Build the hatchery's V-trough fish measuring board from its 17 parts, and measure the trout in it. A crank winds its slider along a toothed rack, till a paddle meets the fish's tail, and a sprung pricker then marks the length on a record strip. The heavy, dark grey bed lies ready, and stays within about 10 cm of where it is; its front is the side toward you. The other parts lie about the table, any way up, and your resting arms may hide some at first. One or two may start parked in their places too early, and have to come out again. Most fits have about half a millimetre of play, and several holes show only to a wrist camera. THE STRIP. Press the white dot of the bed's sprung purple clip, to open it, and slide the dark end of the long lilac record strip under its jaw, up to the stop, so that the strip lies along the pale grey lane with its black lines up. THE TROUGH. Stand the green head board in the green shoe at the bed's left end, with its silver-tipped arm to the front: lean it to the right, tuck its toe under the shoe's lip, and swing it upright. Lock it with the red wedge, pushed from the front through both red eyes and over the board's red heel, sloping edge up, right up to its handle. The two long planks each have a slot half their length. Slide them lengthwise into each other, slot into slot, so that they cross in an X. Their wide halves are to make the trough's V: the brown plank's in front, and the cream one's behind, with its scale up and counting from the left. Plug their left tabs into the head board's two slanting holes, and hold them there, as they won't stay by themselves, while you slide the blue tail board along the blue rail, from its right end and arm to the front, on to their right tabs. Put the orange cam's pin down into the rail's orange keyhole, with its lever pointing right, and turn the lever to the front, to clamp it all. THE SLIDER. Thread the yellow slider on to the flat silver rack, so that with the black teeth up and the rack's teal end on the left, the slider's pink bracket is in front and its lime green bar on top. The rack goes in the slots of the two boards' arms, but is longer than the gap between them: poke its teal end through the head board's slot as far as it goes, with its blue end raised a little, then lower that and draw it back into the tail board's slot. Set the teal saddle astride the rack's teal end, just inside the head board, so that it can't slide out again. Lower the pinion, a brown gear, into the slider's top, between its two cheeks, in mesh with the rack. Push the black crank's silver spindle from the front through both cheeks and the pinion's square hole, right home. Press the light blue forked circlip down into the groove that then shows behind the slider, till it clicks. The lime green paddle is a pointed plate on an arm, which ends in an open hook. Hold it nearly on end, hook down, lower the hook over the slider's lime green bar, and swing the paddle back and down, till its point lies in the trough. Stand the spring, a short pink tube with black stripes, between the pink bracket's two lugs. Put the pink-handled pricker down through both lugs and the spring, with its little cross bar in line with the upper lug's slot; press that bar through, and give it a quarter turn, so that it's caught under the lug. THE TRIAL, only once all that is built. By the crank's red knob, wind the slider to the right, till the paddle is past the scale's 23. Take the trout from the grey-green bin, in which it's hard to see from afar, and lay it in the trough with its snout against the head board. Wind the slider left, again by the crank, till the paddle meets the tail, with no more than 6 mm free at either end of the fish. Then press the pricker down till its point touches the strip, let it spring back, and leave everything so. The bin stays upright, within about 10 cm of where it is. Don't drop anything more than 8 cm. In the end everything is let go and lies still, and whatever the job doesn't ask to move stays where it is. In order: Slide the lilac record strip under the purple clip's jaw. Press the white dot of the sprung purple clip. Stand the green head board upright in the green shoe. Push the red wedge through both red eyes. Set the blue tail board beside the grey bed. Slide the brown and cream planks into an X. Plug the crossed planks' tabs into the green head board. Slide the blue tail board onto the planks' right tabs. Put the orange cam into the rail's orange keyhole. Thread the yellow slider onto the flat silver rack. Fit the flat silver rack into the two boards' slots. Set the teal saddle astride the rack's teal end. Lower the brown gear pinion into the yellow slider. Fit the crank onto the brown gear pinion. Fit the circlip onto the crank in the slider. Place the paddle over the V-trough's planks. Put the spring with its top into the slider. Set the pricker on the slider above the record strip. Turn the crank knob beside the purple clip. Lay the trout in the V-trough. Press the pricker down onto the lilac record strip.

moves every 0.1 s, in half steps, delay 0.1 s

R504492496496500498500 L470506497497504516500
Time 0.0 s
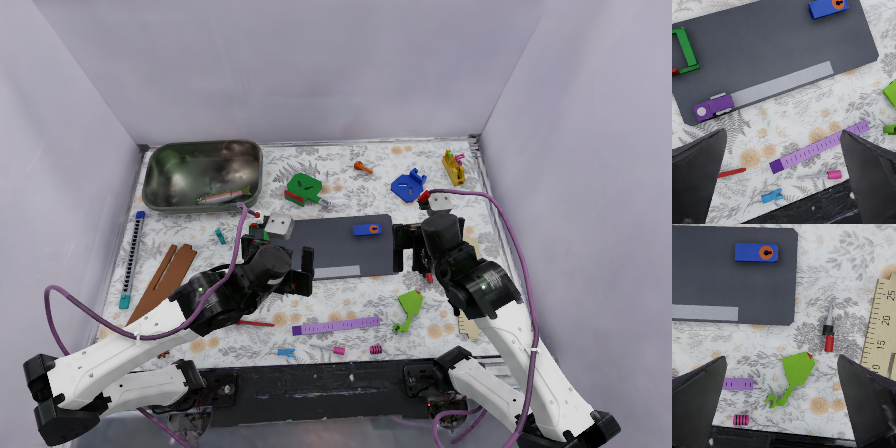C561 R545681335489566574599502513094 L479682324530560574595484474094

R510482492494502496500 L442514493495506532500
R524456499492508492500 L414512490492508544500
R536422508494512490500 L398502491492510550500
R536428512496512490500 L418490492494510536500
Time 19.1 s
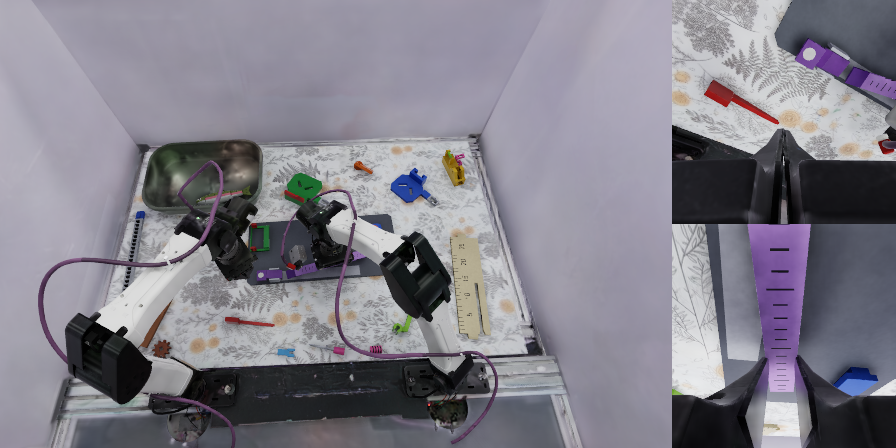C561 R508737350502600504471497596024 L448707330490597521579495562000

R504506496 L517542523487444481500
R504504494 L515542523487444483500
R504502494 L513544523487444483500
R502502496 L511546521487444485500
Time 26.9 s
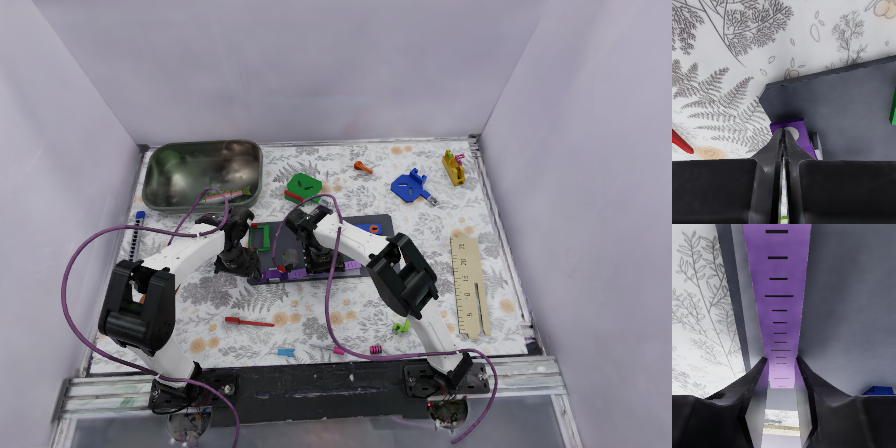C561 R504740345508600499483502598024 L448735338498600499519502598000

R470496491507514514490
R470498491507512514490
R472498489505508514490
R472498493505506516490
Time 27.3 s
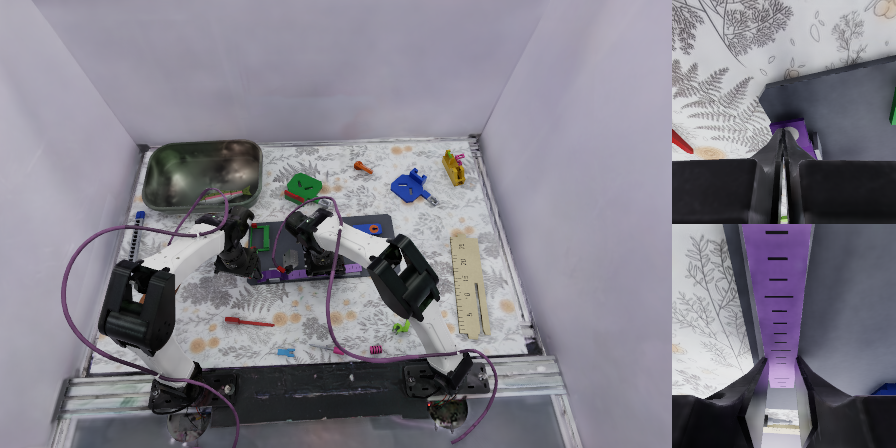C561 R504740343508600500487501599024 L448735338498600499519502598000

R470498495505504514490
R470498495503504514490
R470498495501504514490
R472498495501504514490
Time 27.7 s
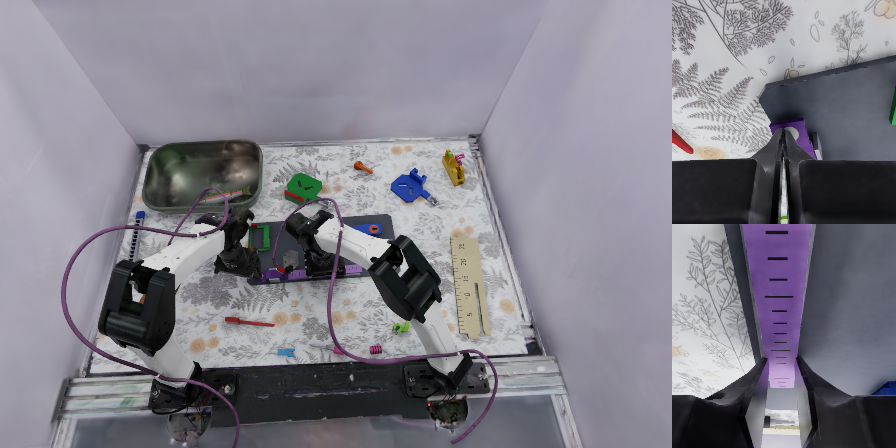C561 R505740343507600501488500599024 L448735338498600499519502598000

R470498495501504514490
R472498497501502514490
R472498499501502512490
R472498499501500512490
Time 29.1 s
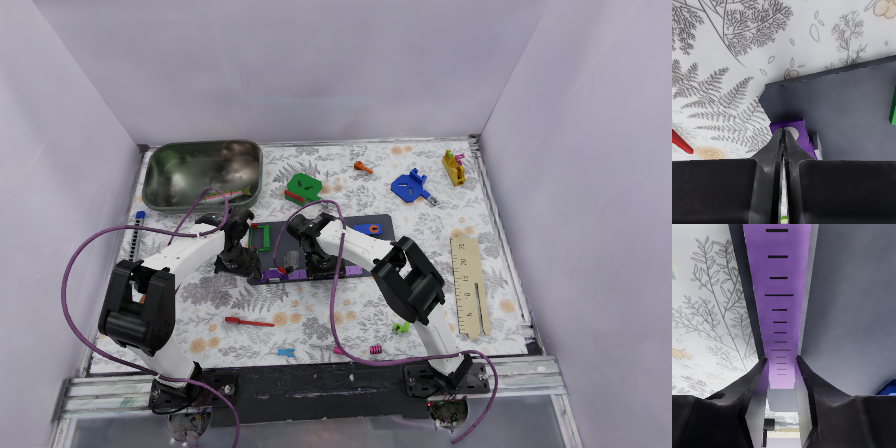C561 R505740342505600503490498599024 L448735338498600499519502598000

R527492517498490502490
R525492523496482500490
R525492531496476496490
R524492539498474494490
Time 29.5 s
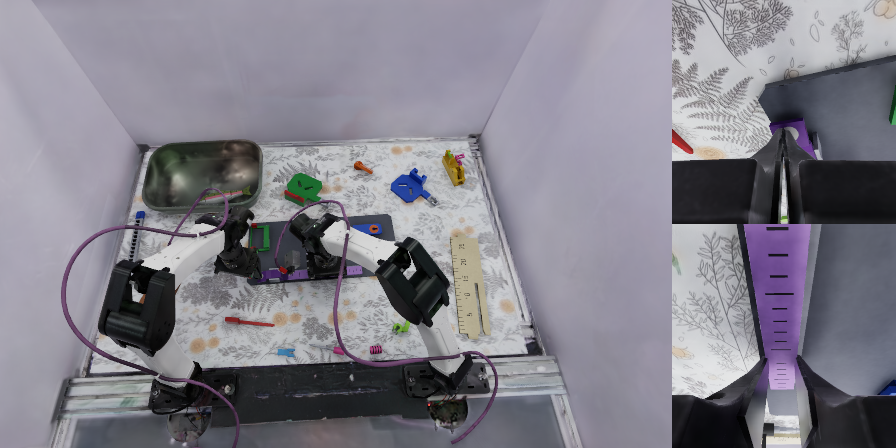C561 R505740341501600502488498599024 L448735338498600499519502598000

R524492545500474494490
R524492551502476494490
R524492549502478492490
R526492549502478490490
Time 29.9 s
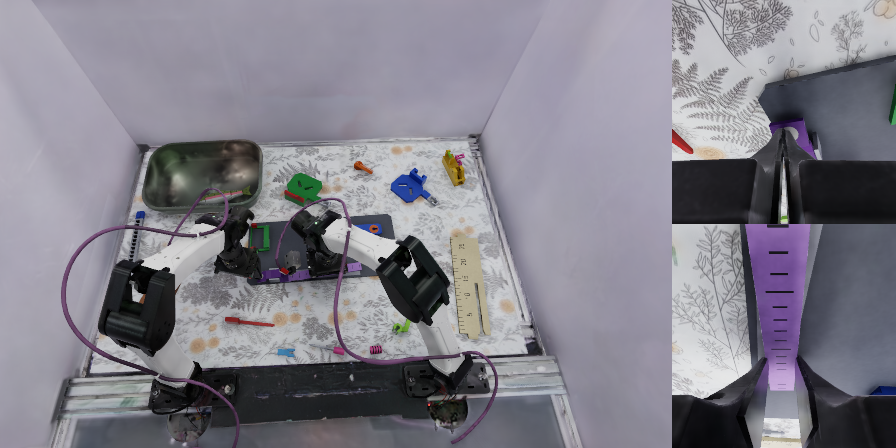C561 R504739343499600501480499598024 L448735338498600499519501598000

R526492543502482490490
R528492535502486490490
R531492529502490490490
R531492529503492488490
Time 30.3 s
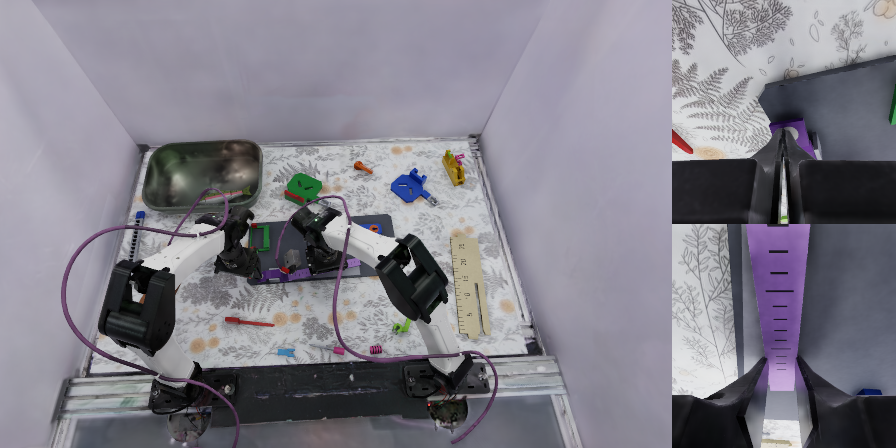C561 R504739346498600502475498597024 L448735338498600499519501598000

R531492529503492488490
R531492529503492488490
R531492523503494488490
R529494513501498488490
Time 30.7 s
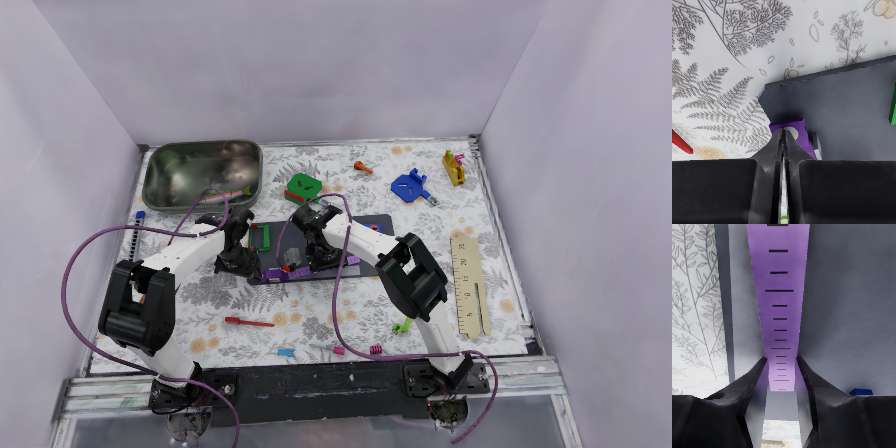C561 R504739348498600502473497596024 L448735338498600499519501598000

R526494503501498488490
R518496497500500490490
R512500495500500492490
R508502494
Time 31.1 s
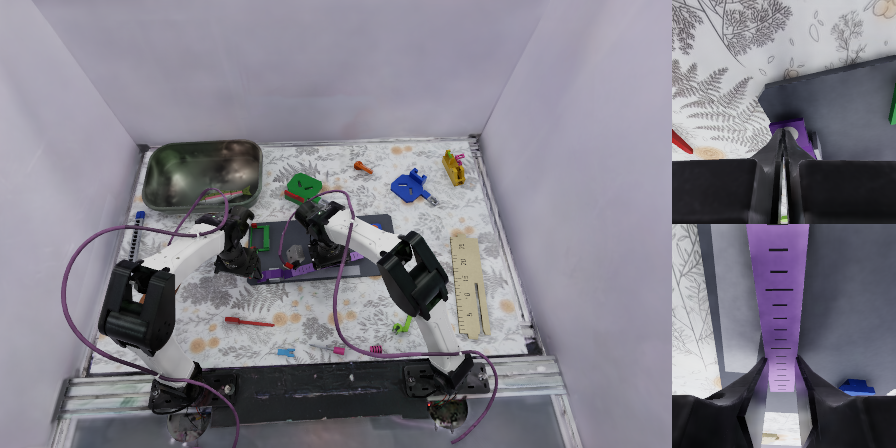C561 R506738350500600503471497596024 L448735338498600499519501598000

R504504496
R500504496
R500504494
R498504494
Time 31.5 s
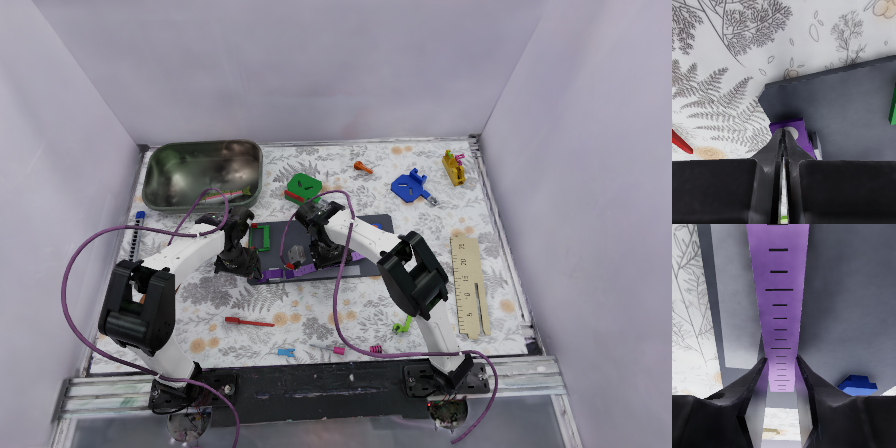C561 R507738350502600503471498596024 L448735338498600499519501598000

R500504496
R500504496
R502504496
R500504496
R502504496
R502502496
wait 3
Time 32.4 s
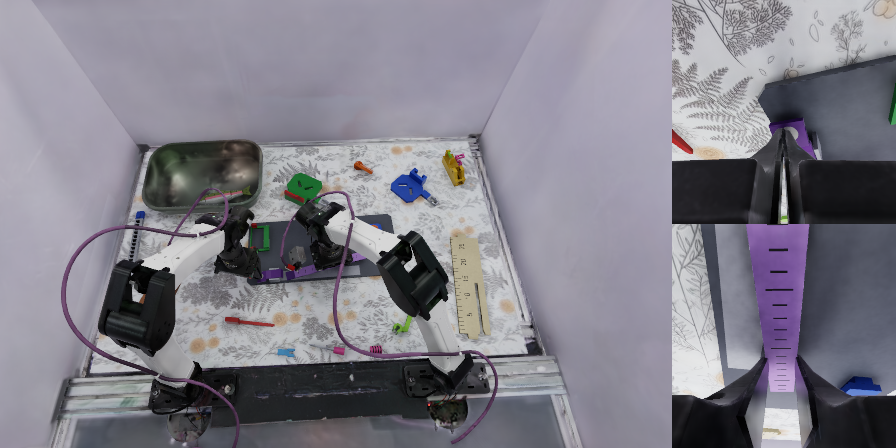C561 R508739349503600503472498596024 L448735338498600499519501598000

hold
R494502498 L502500502
R490504496
R486504493502500502490 L502502502
R488504495
R490504498
R492504500
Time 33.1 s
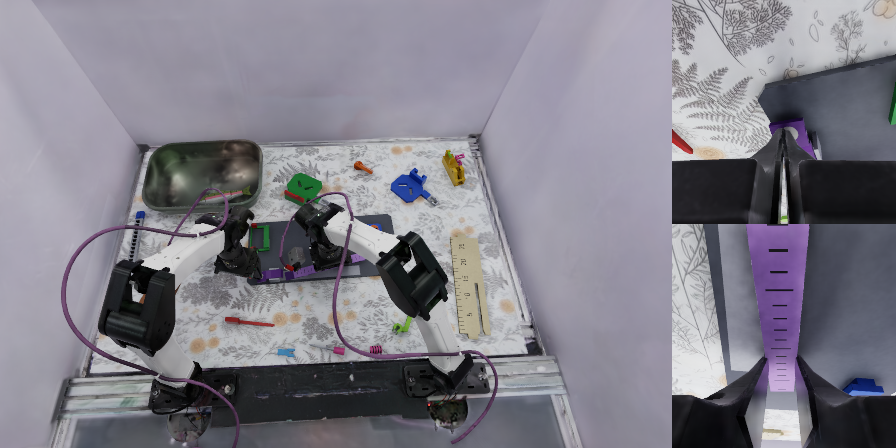C561 R507739349503600503473498596024 L448735338498600499519501598000

R492502500
R492502500
R492502500
R494500500
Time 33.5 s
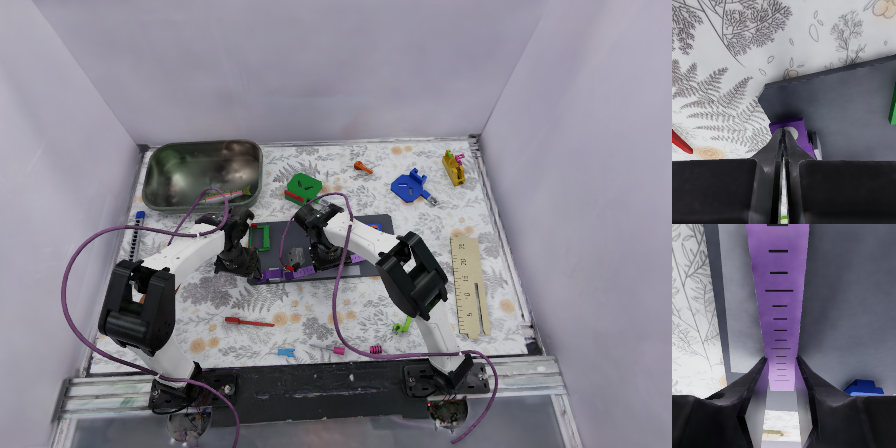C561 R507739349502600503472498596024 L448735338498600499519501598000

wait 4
R496498500
R492498496498500498490
R484496497
R476496497
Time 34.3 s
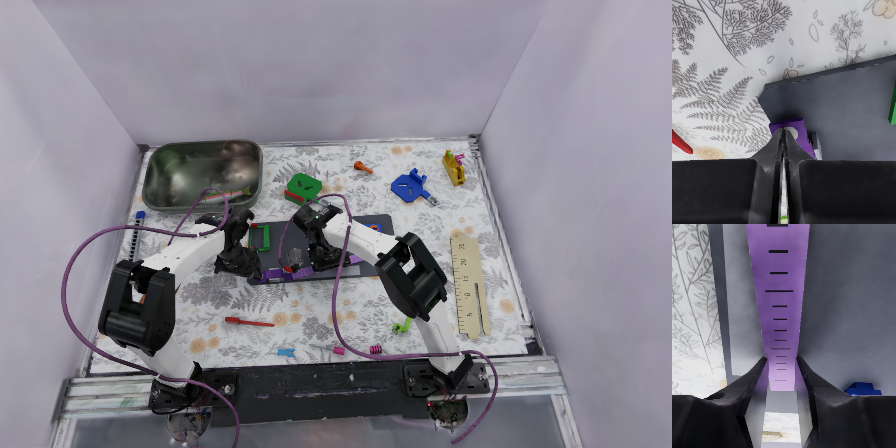C561 R506739348502600503472498596024 L448735338498600499519501598000

R474496503
R476496505
R488496507
R491496514
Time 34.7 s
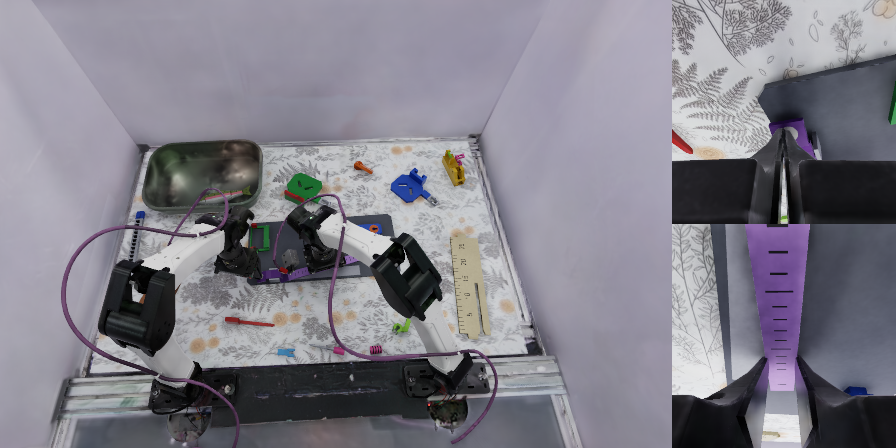C561 R503739348503600503471498596024 L448735338498600499519501598000

R489496518
R489498522
R487498525502504502490
R485500527504506502490
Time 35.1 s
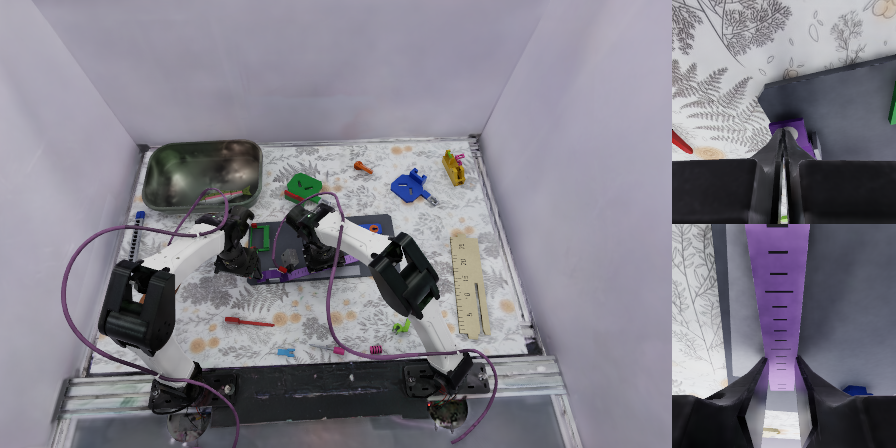C561 R503739348505600501471500596024 L448735338498600499519501598000

R477500521506508504490
R471502513506512508490
R474500503506518508490
R476500495506522510490
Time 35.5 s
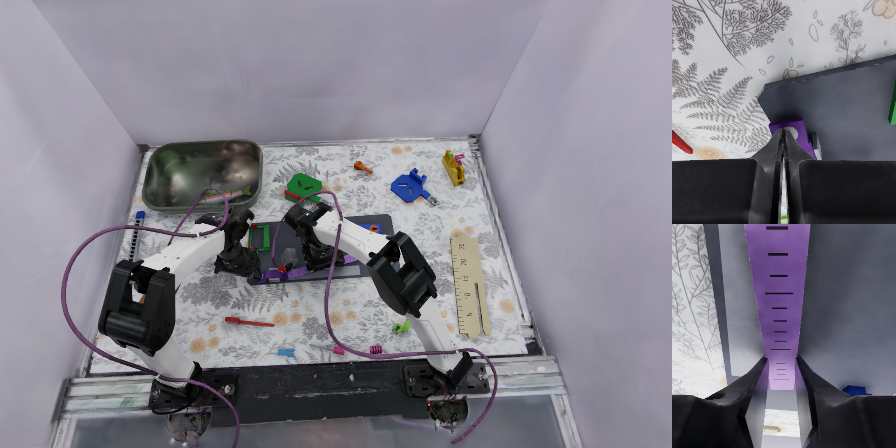C561 R503739348506600501473501596024 L448735338498600499519501598000

R477500487506524510490
R481500479504524510490
R487496485504522508490
R485494487504518510490
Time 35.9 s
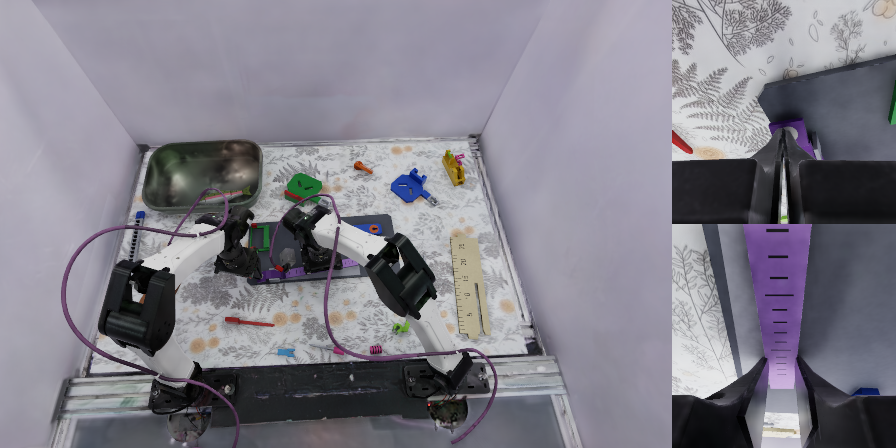C561 R502740346506600501480500598024 L448735338498600499519501598000

R485494487504516510490
R485494485504516510490
R487496483502514510490
R489498481500510510490
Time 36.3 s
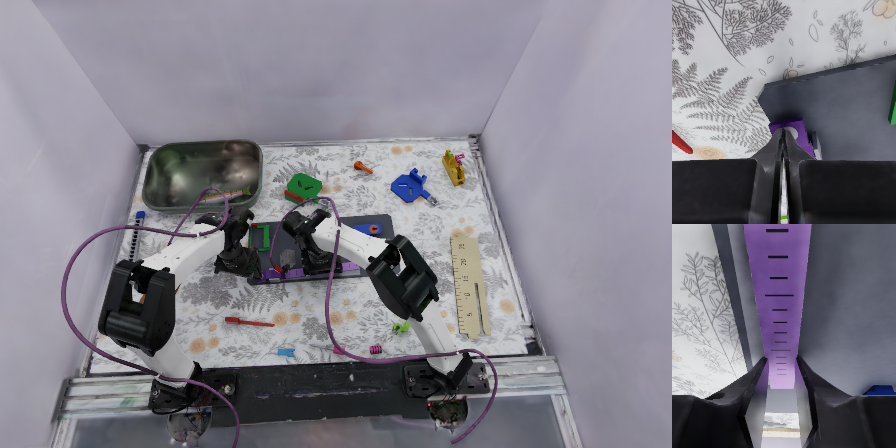C561 R502740344506600502486498599024 L448735338498600499519501598000

R487498485500508510490
R489496487498506510490
R486498489498504508490
R486498491498504508490
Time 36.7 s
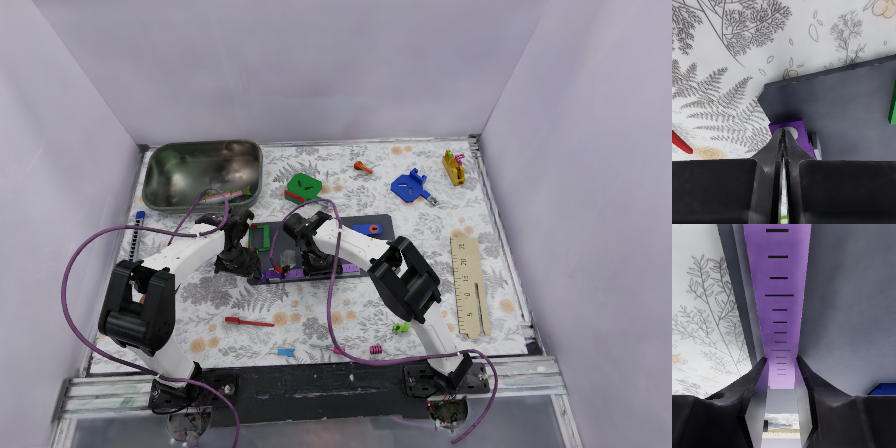C561 R502740343505600504488497599024 L448735338498600499519501598000

R486498491498504508490
R486498491496504508490
R488498491496504508490
R488498493498502508490
R488498493498502508490
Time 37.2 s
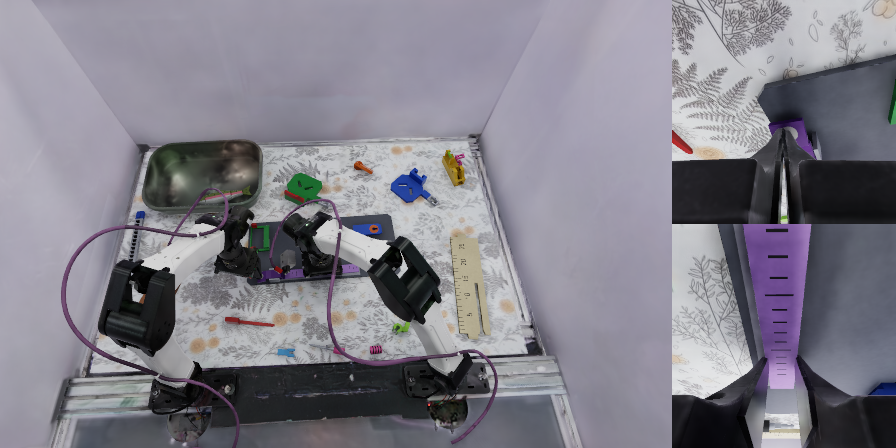C561 R502740343505600504489497599024 L448735338498600499519501598000

R488498495498502506490
R488498497498500506490
R488498499
R488498499
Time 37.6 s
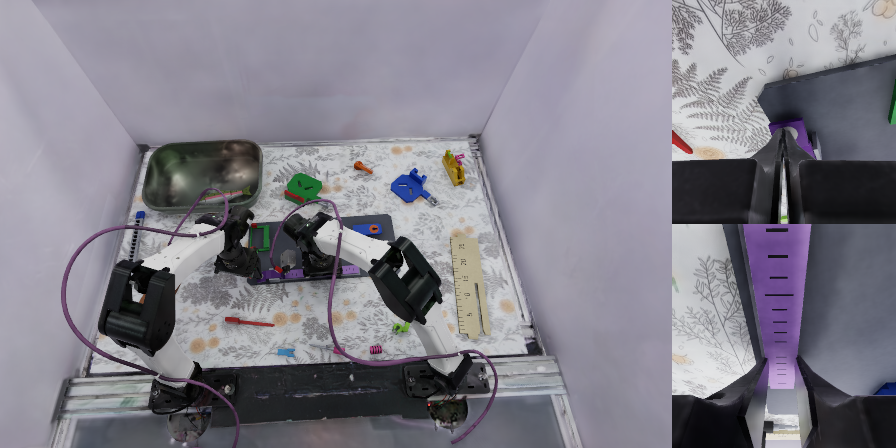C561 R502740342504600503490498600024 L448735338498600499519501598000

R490498500
R490498500
R490498500
R490498502
R490498502
R490498502
R490498502
R490498502
R502490506500492500490 L498490496498500502500
R513480513498486494490 L497478488494500504500
R517472519500482492490 L498456490494500504500
R521466527503478488490 L497444488494498504500
R523468529505478486490 L495444478492498504500
R527472531507476484490 L492472462488500505500
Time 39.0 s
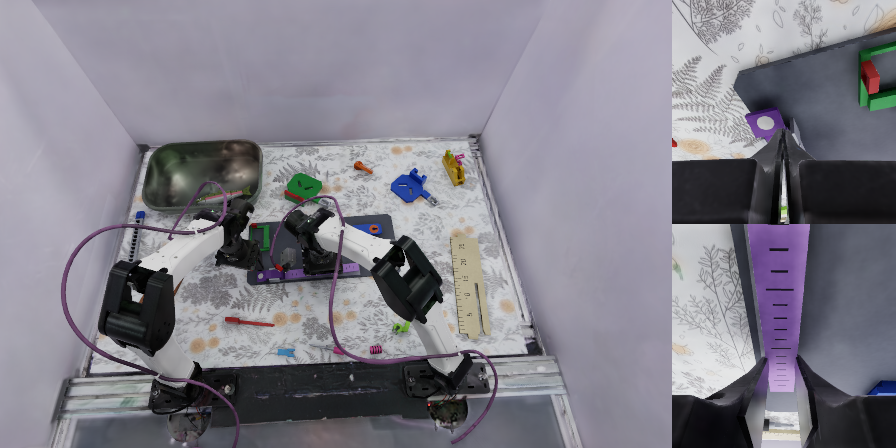C561 R502737343503600501487500599024 L450730344500600505519495598000

R531476533507474482490 L490494454486500505500
R535480534507474480490 L490508455486500505500
R535490532507478480490 L490510455486500505500
R537502526507482478490 L490508454484500505500
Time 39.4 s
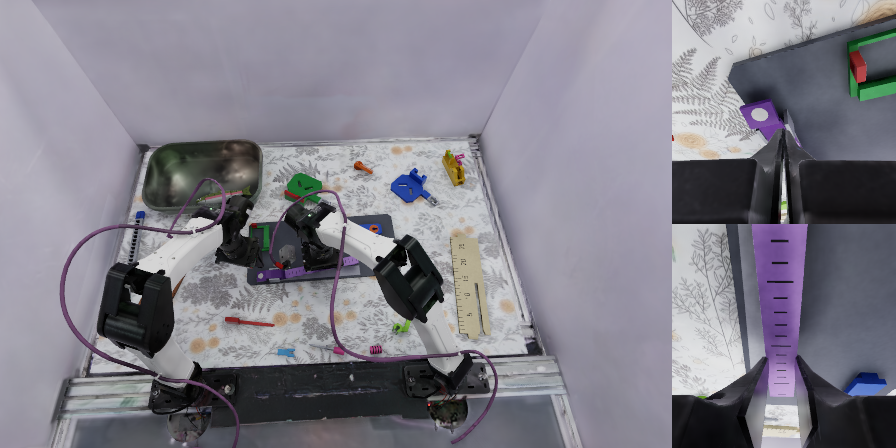C561 R502735346501600502480498598024 L450729344500600506519494598000

R539512522507486478490 L490506454484500505500
R539518520505488476490 L490504452484500505500
R541524520505488476490 L488504451484500505500
R541524520505490476490 L488504449482500505500
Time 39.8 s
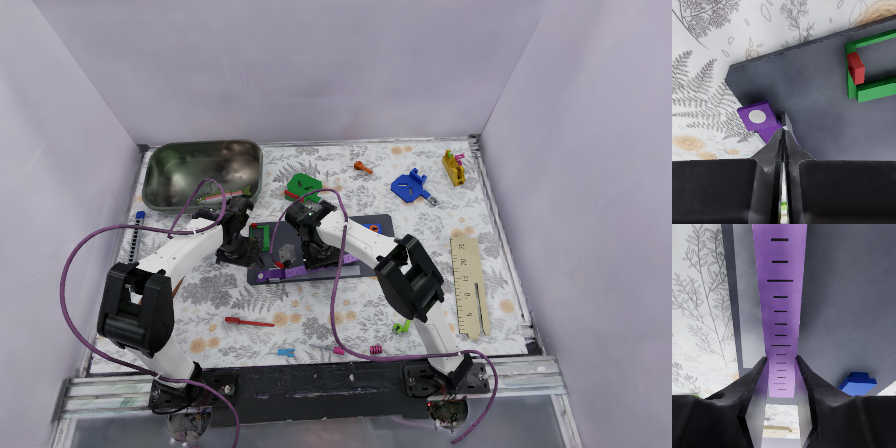C561 R502734347501600502477498597024 L450730344501600507519493598000

R541524518505490476490 L488500455484500505500
R541522516505492474490 L490496461486500505500
R541522516505492474490 L491496470490500504500
R541522514505492474490 L493498478492500504500
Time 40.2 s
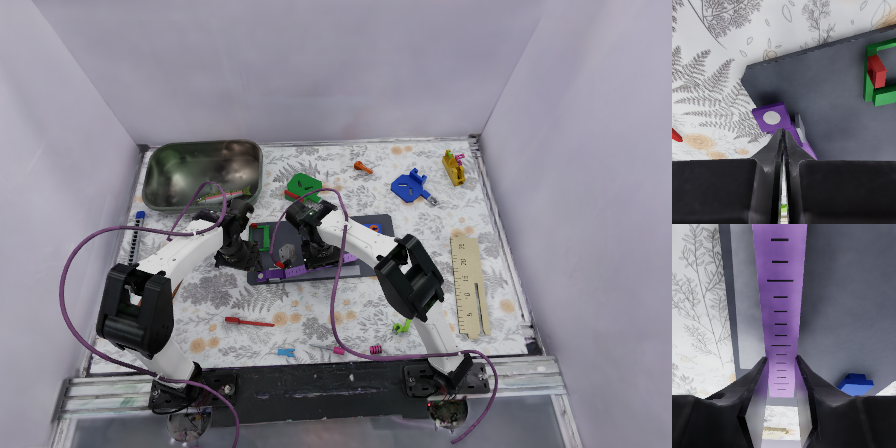C561 R502735347500600502476498597024 L450730341499600503519497598000

R541522514505492474490 L495502486494500502500
R539518514505494476490 L498502494
R540510510507496476490
R540502508507498478490
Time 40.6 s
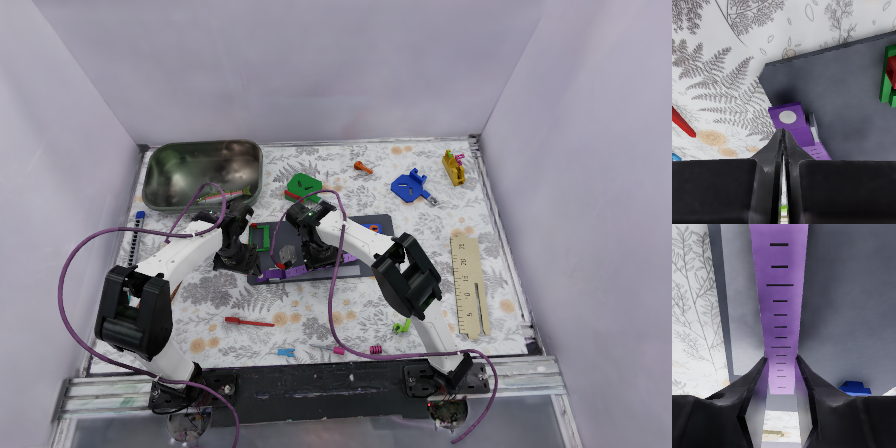C561 R502737348501600502474498596024 L449730338498600500519501598000

R538498506507500480490
R536496504505500480490 L500502504
R536498502505500482490 L500502504
R536496502505500482490
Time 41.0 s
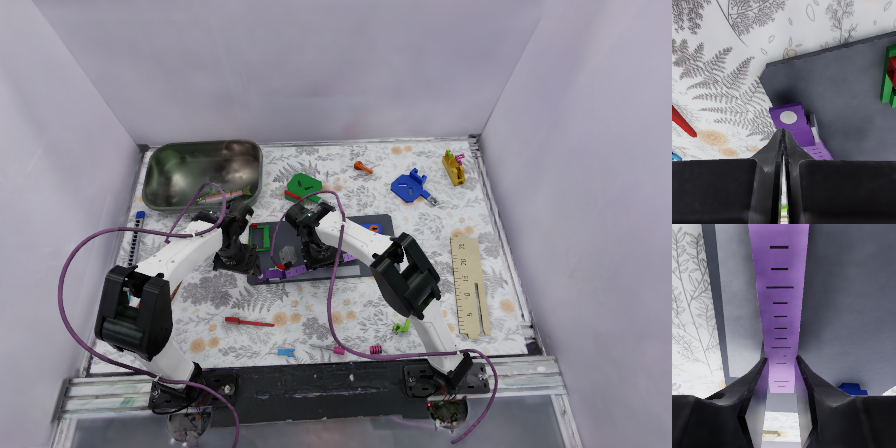C561 R502738349502600503472497596024 L449730338498600500519501598000

R534498502503502484490
R532496499503502486490
R524496497500502490490
R516496497498502494490
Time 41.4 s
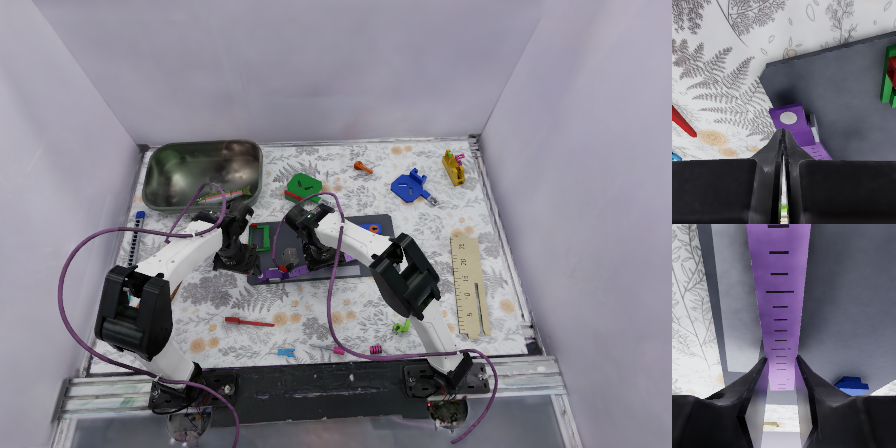C561 R504738349507600506471497596024 L449730338498600500519501598000

R508494498
R504494498
R498496500
R486500505502502508490
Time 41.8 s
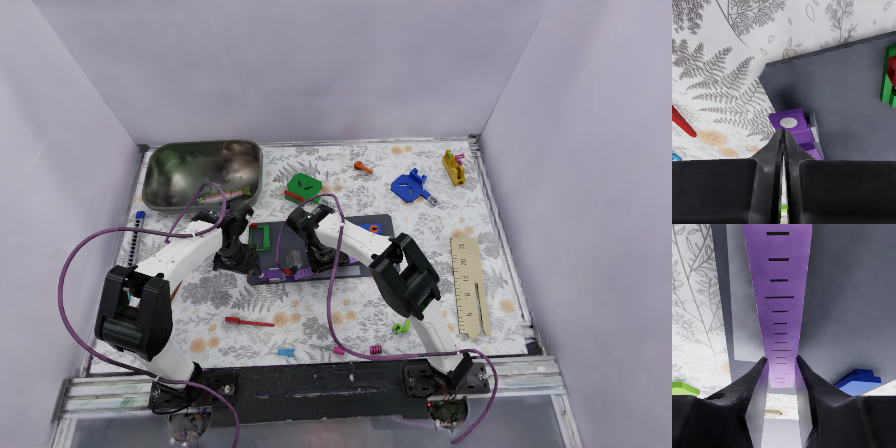C561 R508737348514599504471500596024 L449730338498600500519501598000

R477500511503502512490
R475502511503502512490
R475502511503502512490
R475502511503502512490
R477500511504502510490
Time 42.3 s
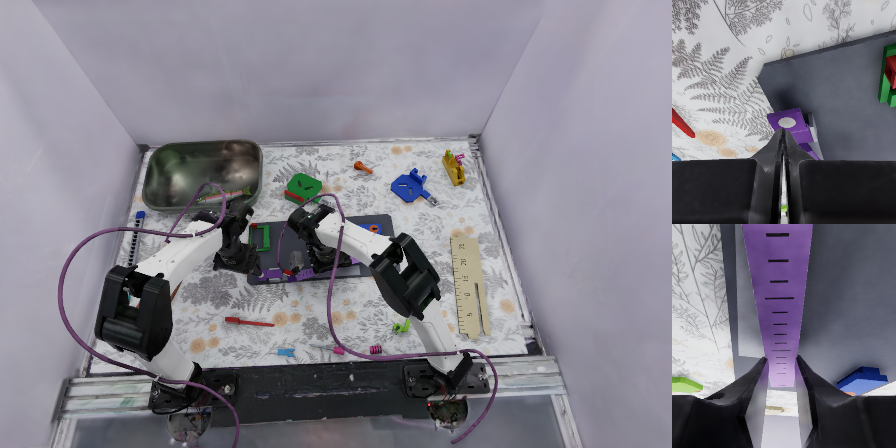C561 R509737347515599503471501596024 L449730339499600500519500598000

R482500509504502510490
R486498505502502506490
R490498504
R494496502
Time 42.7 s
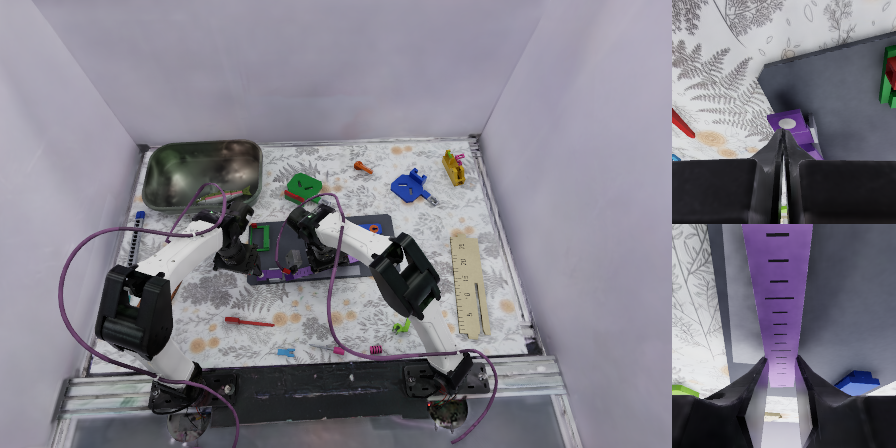C561 R507738348511599505471499596024 L449730339499600500519500598000

R496498502
hold
hold
hold
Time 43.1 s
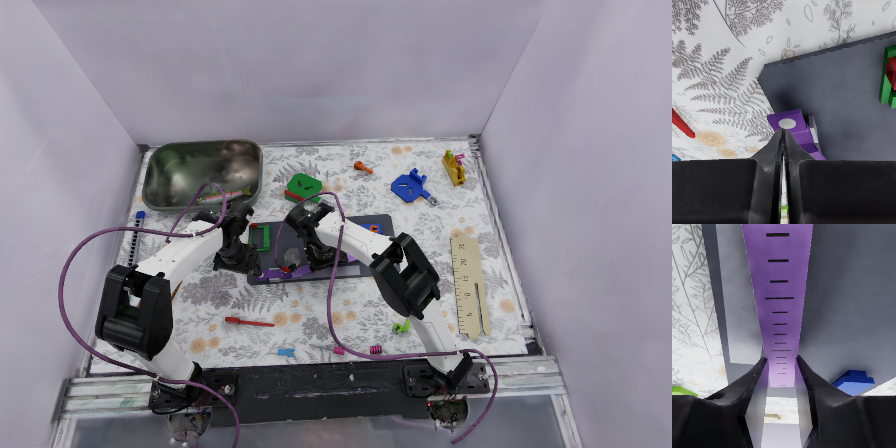C561 R506737349510599505471498596024 L449730339499600500519500598000

hold
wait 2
R498500496 L502506504
R494502492 L504512508502500498500
R490504492 L502518508
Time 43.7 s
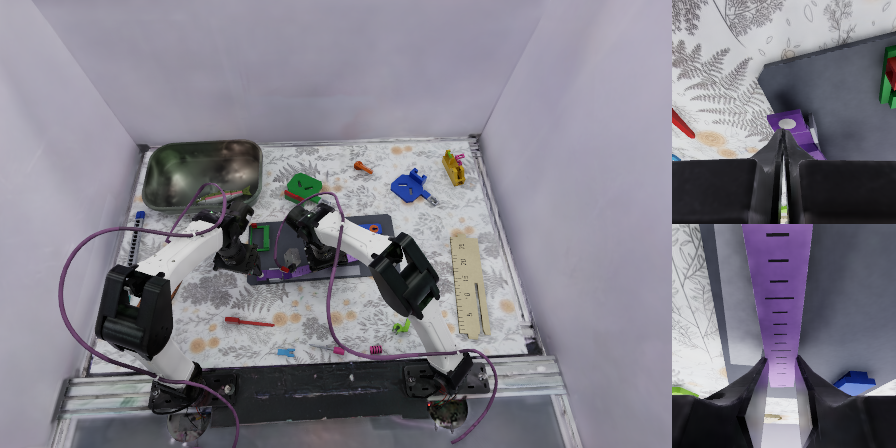C561 R506738349510599505472498596024 L449730339499600500519501598000

R490506492500498498490 L502520506
R490506494 L500522500
R490506494 L498526492
R490502494 L497528488496500502500
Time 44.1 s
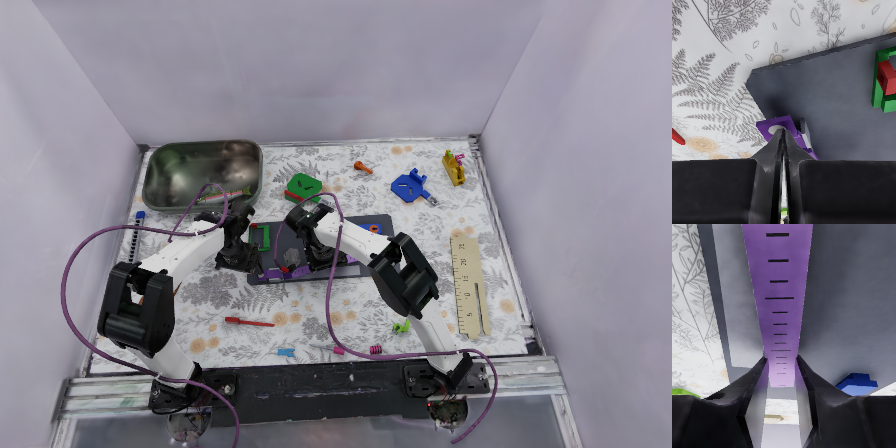C561 R506738349511599504473499596024 L449732341499600502519498598000

R490500494 L497524488
R490500496 L497522486
R490500496 L495522486
R490500496 L495522486
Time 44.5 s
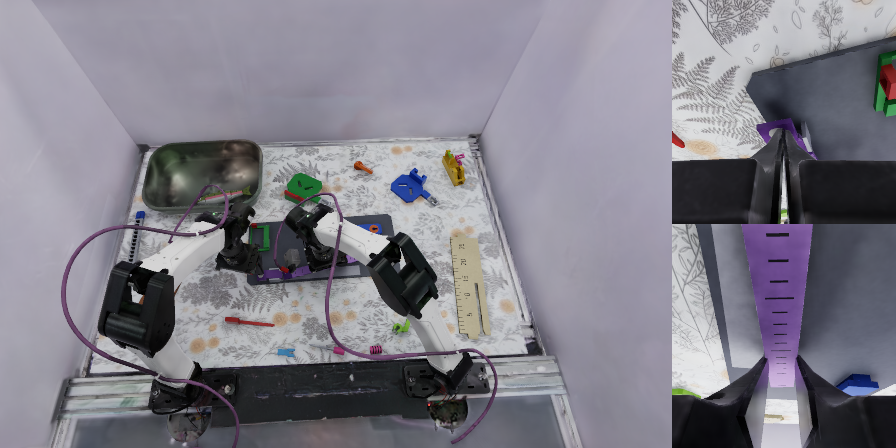C561 R506738349512599504473499596024 L449733340499600502519498598000

R492500494 L495522486
R492500494 L497522486
R492502496 L497520486
R490502498 L497520486
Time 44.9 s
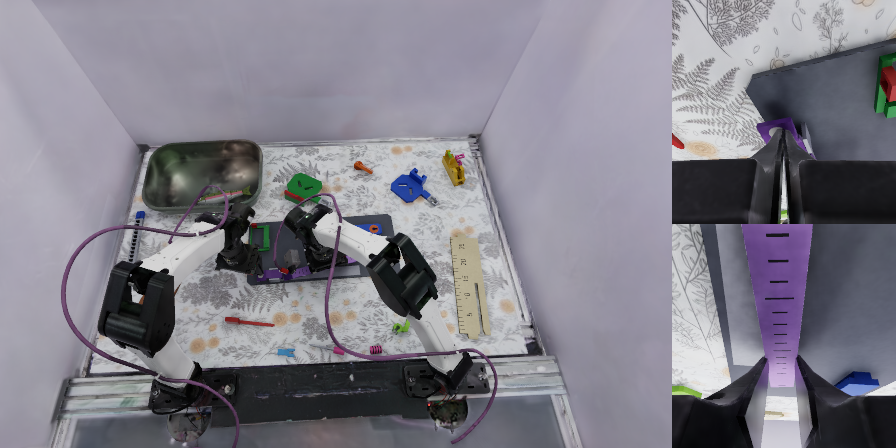C561 R506738348513599505473499596024 L449733340499600502519498598000

R490502498 L495518486
R490502498 L495518486
R490502498 L495518486
R492502498 L495520486
R492502498 L497518486
R492502498 L497518486
R492502498 L497518486
R492502498 L495518486
R486502497 L495520486
R482502495 L495518486
R474502495 L497520486
R466504494 L497520486
R456506496 L497518486
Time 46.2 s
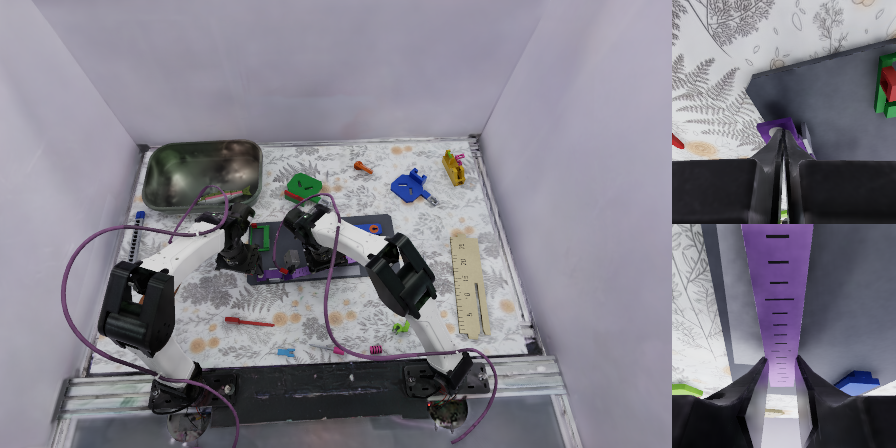C561 R506738348515599504473500596024 L449733340499600502519498598000

R448506496502498506490 L495518486
R446506498502496510490 L495518486
R444506497503496514490 L495518486
R444506505503496518490 L497518486
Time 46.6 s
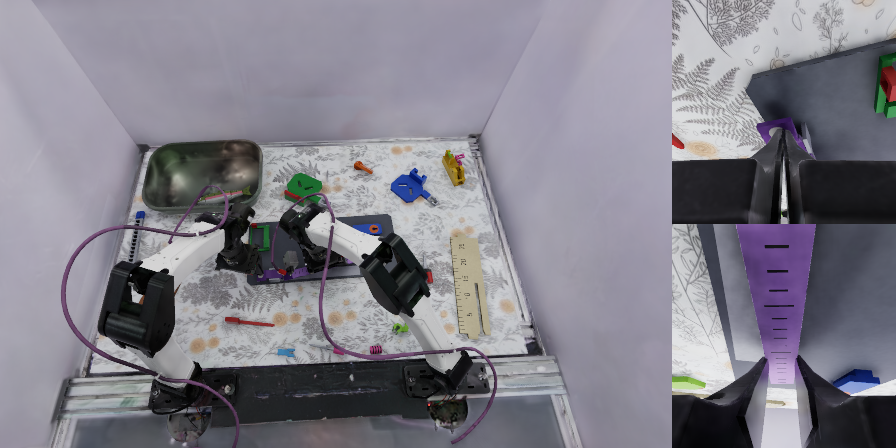C561 R506738348521598503473502596024 L449733340499600502519498598000

R445504512503496520490 L497518486
R443504515503498520490 L497520486
R443504519505500522490 L495518486
R437506513505502524490 L495518486
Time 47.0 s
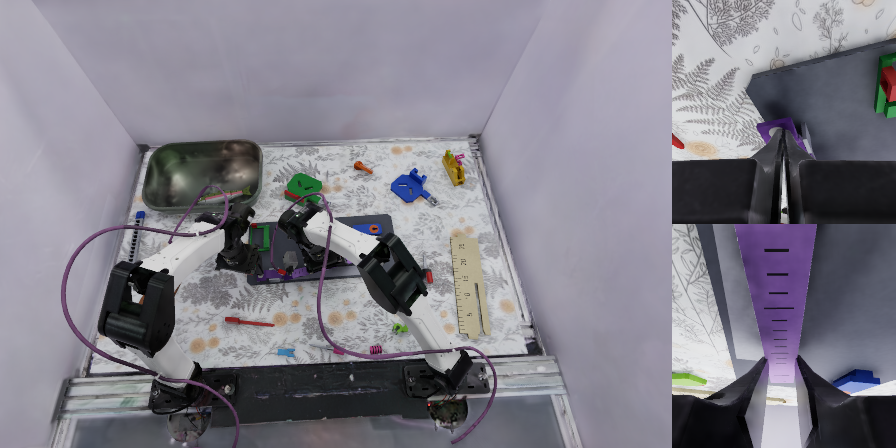C561 R506738348523597502473504596024 L449733340499600502519498598000

R434506507507504526490 L495518486
R432506499509510528490 L497518486
R430506493509516528490 L497518486
R431508485509522530490 L497518486
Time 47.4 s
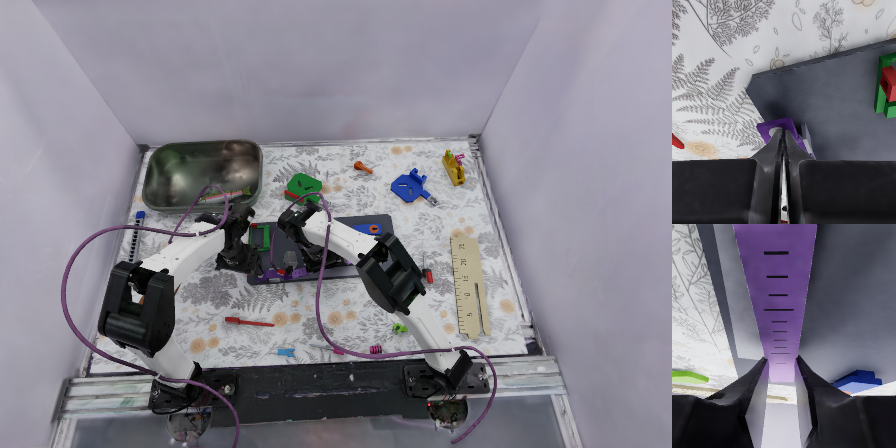C561 R506738348524597501475505597024 L449733340499600502519498598000

R431508483511524531490 L495518486
R431510487511520533490 L495518486
R428512489510518535490 L495520486
R428508493510516537490 L497518486
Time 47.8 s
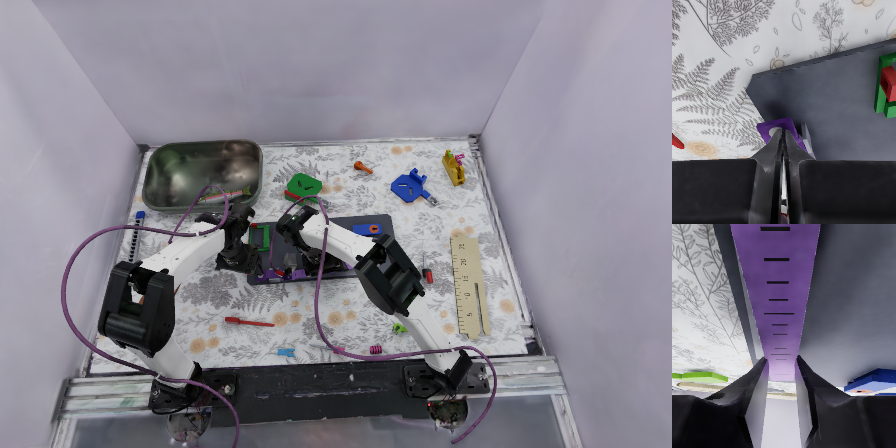C561 R507738344527596499483506598024 L449733340499600502519498598000

R426506495512512539490 L497518486
R428504495510508539490 L497520486
R430500495510506539490 L495518486
R430496501510502539490 L495518486
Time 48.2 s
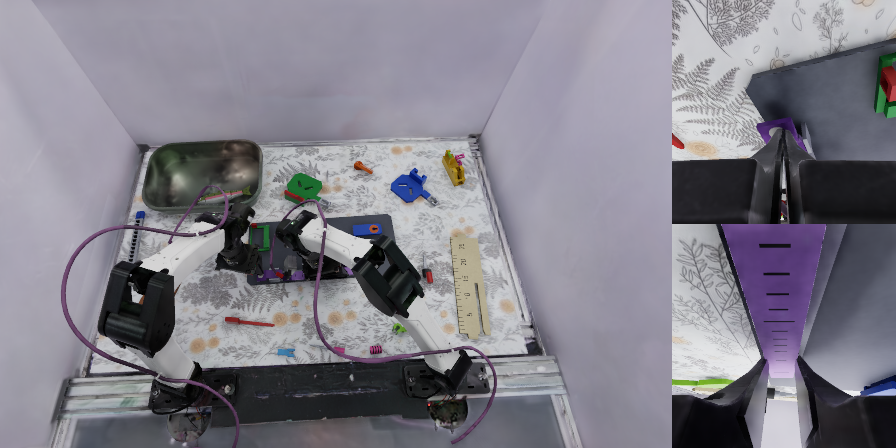C561 R507740341528596499489505599024 L449733340499600502519498598000

R430496503508500538490 L495518486
R430494505508500538490 L497518486
R430494505508500538490 L497518486
R430494505508500538490 L497518486
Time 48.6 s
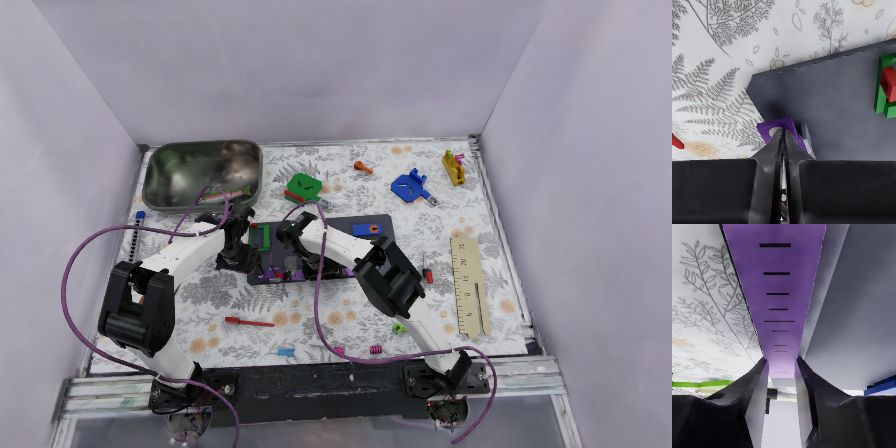C561 R507740341527596499490503599024 L449733340499600502519498598000

R430494505506498538490 L495518486
R430494505506498536490 L495518486
R430494505506498536490 L495518486
R430494505506498536490 L497518486
R430494505506498536490 L497518486
R430494505506498536490 L497518486
R430494505506498536490 L495518486
R430494505506498536490 L495518486
R500500500500500500490 L495518486
L497518486
L497518486
L497518486
R490500506502500510490 L495518486
R485500511503502518490 L495518486
R481496513505502526490 L495518486
R477492515506504534490 L497518486
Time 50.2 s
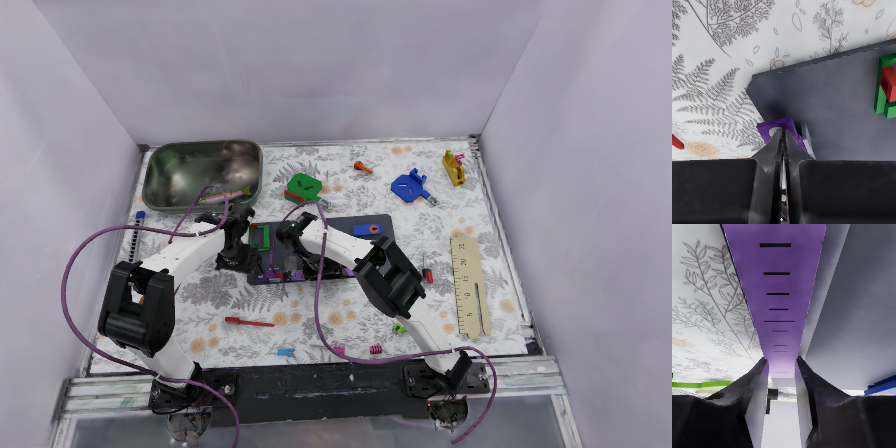C561 R507740341527596500490503599024 L449733340499600502519498598000

R481490521507494532490 L497518486
R487486529503486528490 L497516486
R486486535501480524490 L497514488
R486486539501478522490 L496512490
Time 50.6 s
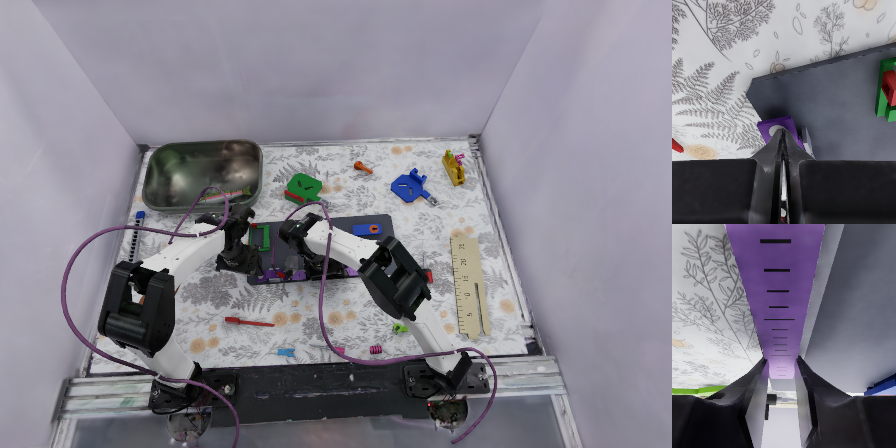C561 R507740341522597501489501599024 L449734340499600502519498598000

R486486541503476520490 L496510490
R486488537503482518490 L498510490
R486488539505482518490 L498510490
R486486543505484518490 L498510490
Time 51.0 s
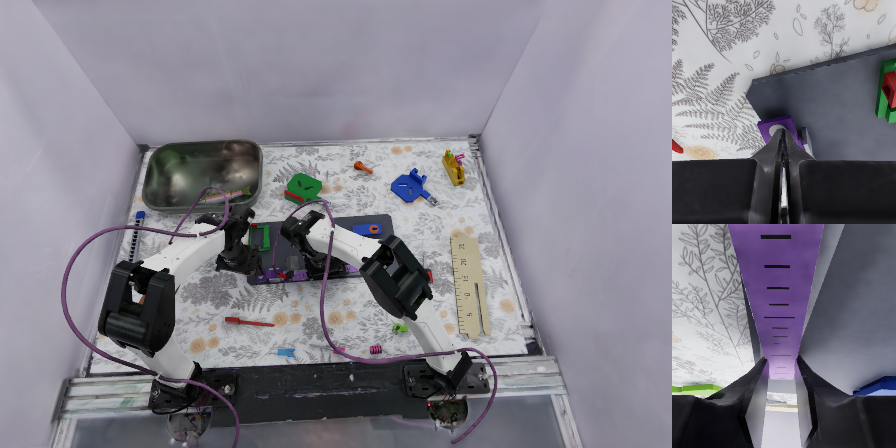C561 R507740343521598501481503598024 L449734340499600502519498598000

R486486547505484518490 L498510490
R486486545507486518490 L498508490
R486488539507490516490 L498506490
R488488536507496514490 L498506490
